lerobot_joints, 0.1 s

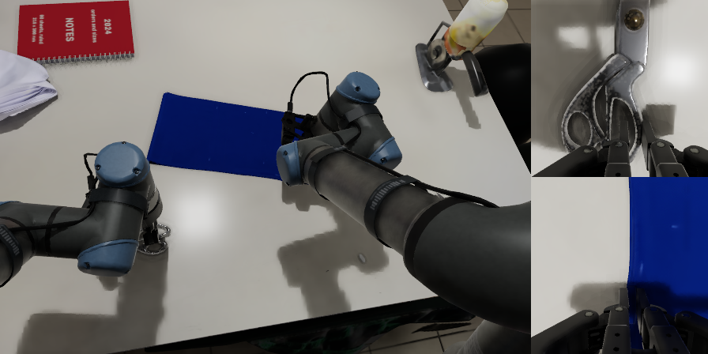R joints -80 -113 -112 -49 109 -65, 525 -266 18, -12 30 -95, 95 -26 -20, 9. L joints -102 -106 -123 -41 90 -111, 439 72 15, 0 0 -100, 99 13 0, 13. Camera 154 -30 851, 40 -19 -90, -17 -98 13
{"right_j1.pos": -80.4, "right_j2.pos": -113.2, "right_j3.pos": -112.2, "right_j4.pos": -48.6, "right_j5.pos": 108.7, "right_j6.pos": -65.1, "right_grip.pos": 10, "left_j1.pos": -102.2, "left_j2.pos": -106.3, "left_j3.pos": -122.6, "left_j4.pos": -41.2, "left_j5.pos": 90.0, "left_j6.pos": -110.5, "left_grip.pos": 15}

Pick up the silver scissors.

{"right_j1.pos": -80.6, "right_j2.pos": -113.3, "right_j3.pos": -111.4, "right_j4.pos": -50.5, "right_j5.pos": 109.2, "right_j6.pos": -65.4, "right_grip.pos": 0, "left_j1.pos": -102.2, "left_j2.pos": -106.3, "left_j3.pos": -122.6, "left_j4.pos": -41.2, "left_j5.pos": 90.0, "left_j6.pos": -110.5, "left_grip.pos": 0}
